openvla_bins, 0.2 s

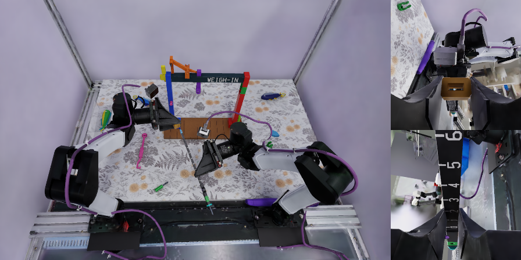R 6 143 757, -93 33 -18, -7 31 95, 16. L -66 -29 797, 98 -11 14, 10 -31 -95, 34. Camera 899, 2 -57 -82

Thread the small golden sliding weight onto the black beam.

128 128 128 128 128 127 0 128 128 128 128 128 128 0
